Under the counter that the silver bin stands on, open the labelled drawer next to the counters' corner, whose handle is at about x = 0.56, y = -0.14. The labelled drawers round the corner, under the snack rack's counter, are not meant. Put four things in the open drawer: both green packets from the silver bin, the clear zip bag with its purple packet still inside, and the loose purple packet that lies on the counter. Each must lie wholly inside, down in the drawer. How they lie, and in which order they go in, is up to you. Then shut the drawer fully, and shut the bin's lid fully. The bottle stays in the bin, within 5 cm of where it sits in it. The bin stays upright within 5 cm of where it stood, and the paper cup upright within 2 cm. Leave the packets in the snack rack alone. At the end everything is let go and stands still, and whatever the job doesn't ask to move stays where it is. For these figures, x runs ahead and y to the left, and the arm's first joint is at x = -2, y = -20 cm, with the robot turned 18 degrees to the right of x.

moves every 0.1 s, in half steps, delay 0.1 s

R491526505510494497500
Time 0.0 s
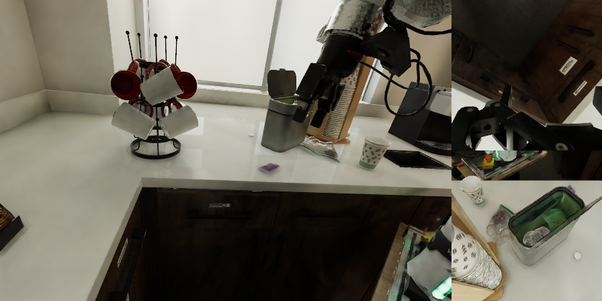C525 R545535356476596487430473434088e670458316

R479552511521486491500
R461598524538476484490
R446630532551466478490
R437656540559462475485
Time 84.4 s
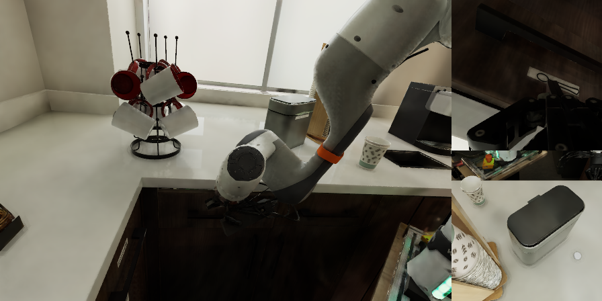C525 R509617393493578562413525459000e588478338

R499504508
R499504508
R501502508
R504490483500502500514
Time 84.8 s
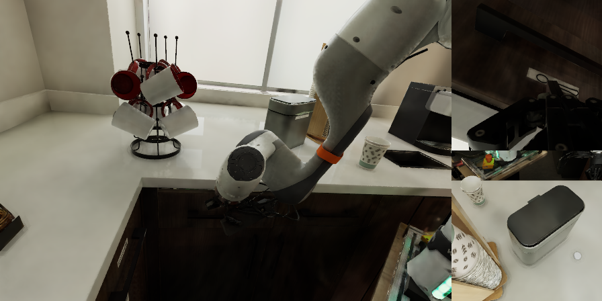C525 R509617393493578562413525458000e588478338

R506478457500502500510
R512450415500502500536
R518424376500502498526
R526402350500504498540
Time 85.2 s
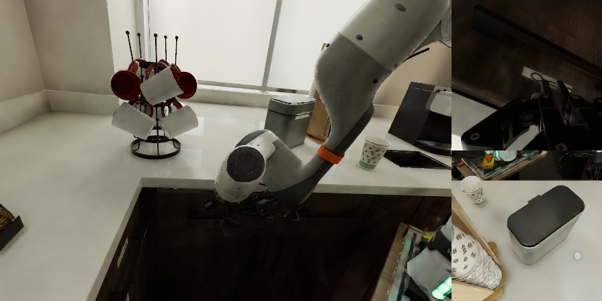C525 R507615388492578562413525457023e590476336

R539390342498504498540
R547404368497504496540
R551420395495504497540
R549450434495504495537
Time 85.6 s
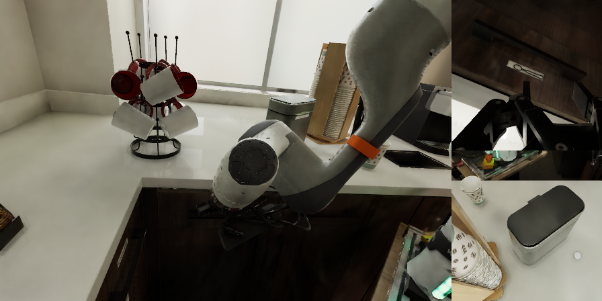C525 R507601370490577563413524457062e597470332

R545474461495504495527
R543488473497504494517
R539496476497504494507
R535496477497504494500
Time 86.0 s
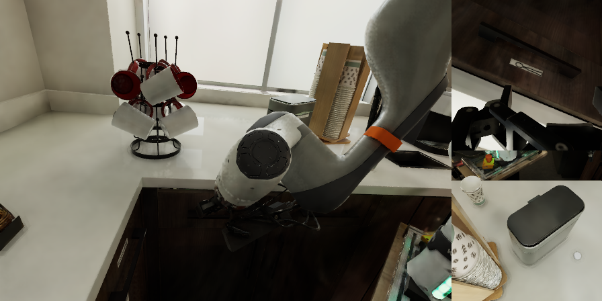C525 R508598368491577563413524457089e601467331

R533494477497504494500
R527492478497504496500
R520490483
R510492488
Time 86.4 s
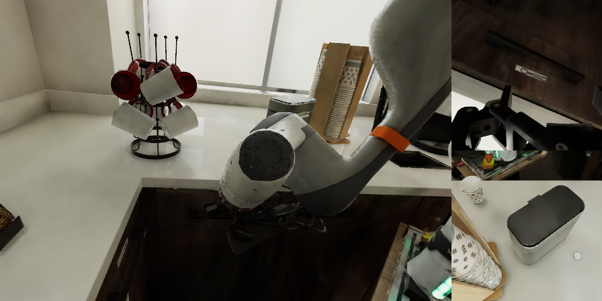C525 R512598365493578562412525459089e602466331

R506496497
hold
R498504502
R496504503
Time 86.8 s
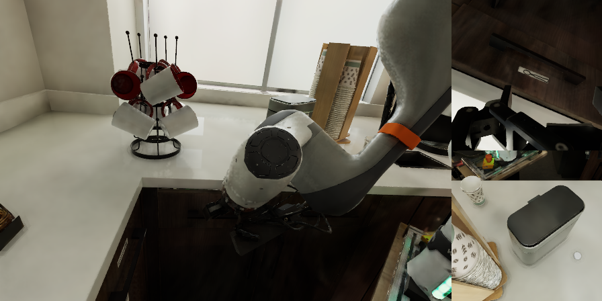C525 R513597364494578562412525459089e604465331

R494504503
R494504503
R494504503
R494504503
R494504503
R494504503
R494504503
R494504503
R494502501
R494502501
R496500501
hold
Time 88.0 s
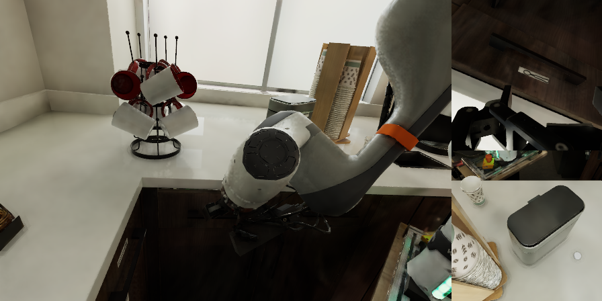C525 R513598365494578562412525459089e603465331

hold
hold
hold
hold
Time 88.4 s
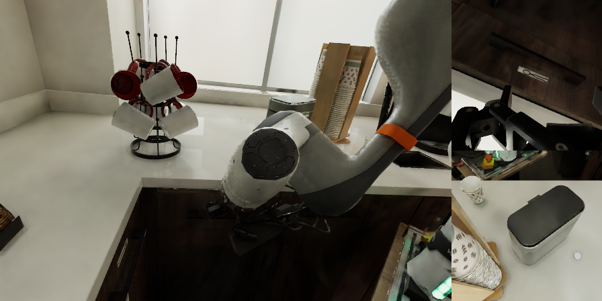C525 R512598365494578562412525459089e603465331

hold
hold
hold
hold
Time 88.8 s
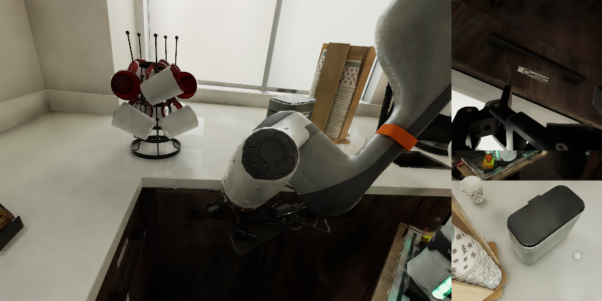C525 R512598365494578562412525459089e603465331

hold
hold
hold
hold
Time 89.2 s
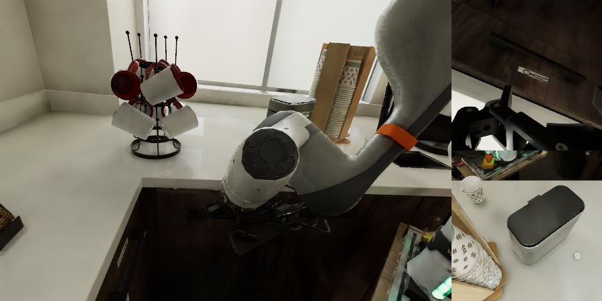C525 R512598365494578562412525459089e603465331

done
